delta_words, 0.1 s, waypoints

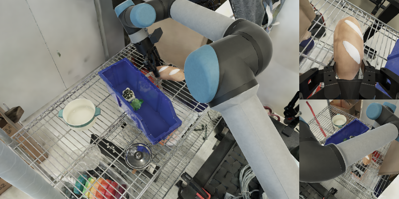R 37 744 691, 46 81 -35, -25 -27 -93, 46. Camera 825, 0 81 59, 100 0 0

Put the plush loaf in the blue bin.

R left 1 up 7 away 1 ccw 1 close 20
